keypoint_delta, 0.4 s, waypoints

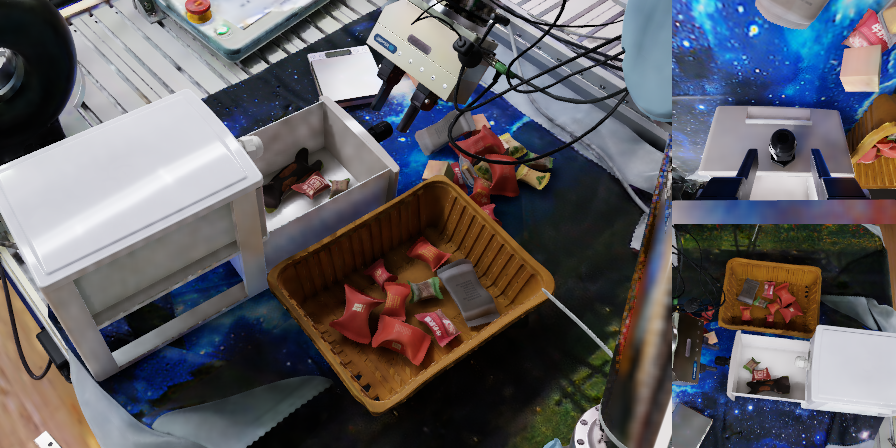R 78 625 663, -46 81 -37, 62 -1 -78, 44. Camera 724, 1 79 61, 100 -1 0

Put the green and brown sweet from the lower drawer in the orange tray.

R410464489611528448611521532
